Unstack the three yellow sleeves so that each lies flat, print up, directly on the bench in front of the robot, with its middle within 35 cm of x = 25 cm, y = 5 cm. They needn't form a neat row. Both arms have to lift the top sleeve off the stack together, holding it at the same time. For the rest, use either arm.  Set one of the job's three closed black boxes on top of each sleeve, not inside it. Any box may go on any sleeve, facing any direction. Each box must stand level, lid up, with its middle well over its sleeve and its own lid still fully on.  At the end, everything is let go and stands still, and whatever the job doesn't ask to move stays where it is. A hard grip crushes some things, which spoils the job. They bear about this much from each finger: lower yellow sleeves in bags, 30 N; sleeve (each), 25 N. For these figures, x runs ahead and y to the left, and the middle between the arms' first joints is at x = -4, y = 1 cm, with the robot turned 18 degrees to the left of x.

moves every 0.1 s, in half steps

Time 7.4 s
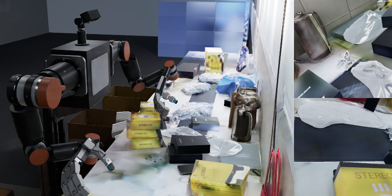C518 R457690573576562479553461575142e382683614 L546690802589538477474503404145e488671850

R522482490500486494500 L472480505501510504500
R543464482503472487500 L447462512504520507500
R544460480503470487500 L445458513504524507500e511468542
R546460477503470487500 L445456511502524508500e507462550
R546458477502470485500 L442458516505524509500
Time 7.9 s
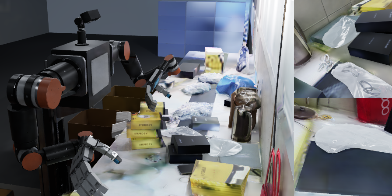C518 R468682569584554499530454584142e378684604 L533681804581545463457502410144e490666856

R544458478502470485500 L442458514504522507500
R544460478503470487500 L443458511503522505500e506460544
R546460477503470487500 L443458513504524507500e504452546
R546458477502470485500 L442458516505524509500
R545458475500470485500 L442458514504524507500
